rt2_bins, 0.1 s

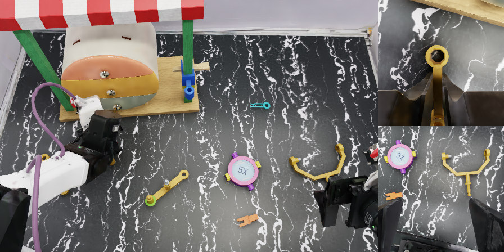R 175 -278 236, 80 17 -57, 21 -98 0, 89. L 349 248 21, 66 26 -71, 38 -92 1, 11. Camera -7 10 853, 44 1 -90, 3 -100 0

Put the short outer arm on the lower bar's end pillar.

0 128 128 128 128 128 128 0 126 127 137 128 129 127 255
